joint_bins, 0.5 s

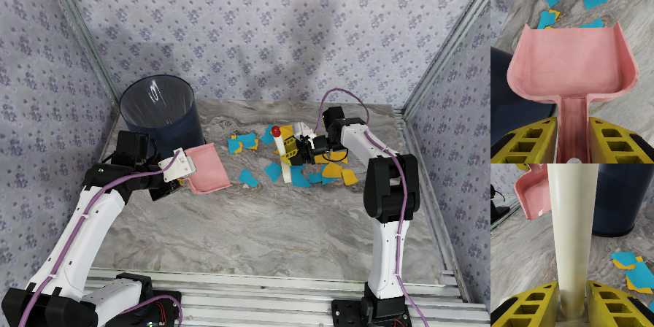R joints 10 130 103 -53 -73 -79, 423 -70 139, -11 95 -29, 99 11 -2, 23. L joints -7 66 62 -52 17 57, 287 226 203, 49 -35 -80, -83 -44 -33, 25. Camera -105 16 884, 55 3 -84, 5 -100 -1

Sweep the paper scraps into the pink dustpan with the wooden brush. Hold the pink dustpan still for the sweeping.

128 128 128 128 128 128 0 140 152 103 156 155 128 0
